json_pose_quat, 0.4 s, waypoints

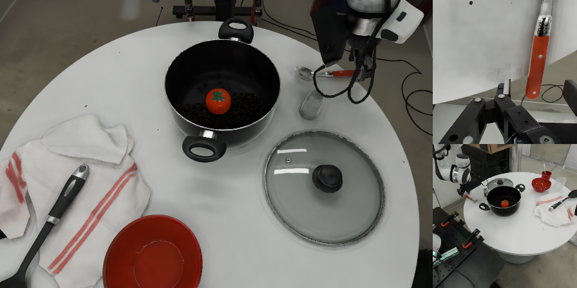R 423 318 23, -8 30 -95, -100 -3 7, 62. Camera 912 -44 560, -46 1 -89, 2 100 0
{"arm": {"position": [0.423, 0.318, 0.023], "rotation": [0.079, -0.704, 0.693, 0.134], "gripper": 0.062}}

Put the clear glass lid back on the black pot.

{"arm": {"position": [0.479, 0.292, 0.062], "rotation": [0.070, -0.612, 0.779, 0.116], "gripper": 0.066}}
